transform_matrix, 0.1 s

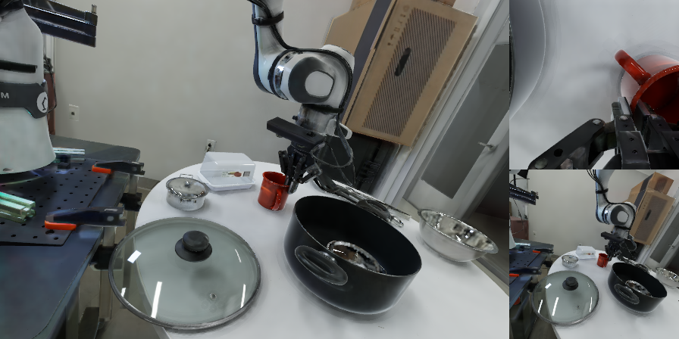R 581 53 75, 0 0 -100, -53 85 1, 5. Camera 274 -510 335, 31 88 -35, 94 -22 27
matrix: -0.847 -0.531 -0.004 0.581 -0.531 0.847 0.004 0.053 0.002 0.006 -1.000 0.075; gripper: 0.005

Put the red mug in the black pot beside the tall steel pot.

matrix: -0.886 -0.464 -0.002 0.580 -0.464 0.886 0.004 0.046 0.000 0.004 -1.000 0.117; gripper: 0.000
